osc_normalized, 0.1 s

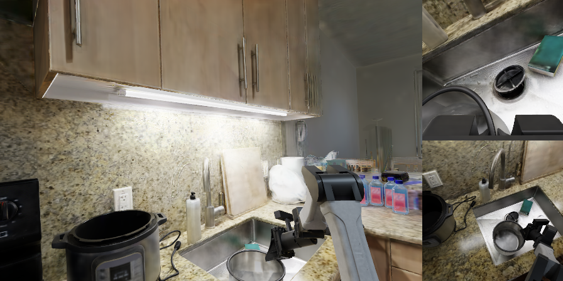R 363 -285 127, 88 4 -47, -16 -90 -40, 9. Camera -46 402 576, 71 -71 1, -71 -71 -4

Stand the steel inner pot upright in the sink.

[0.000, 0.000, 0.000, 0.000, 0.000, 0.000, 1.00]
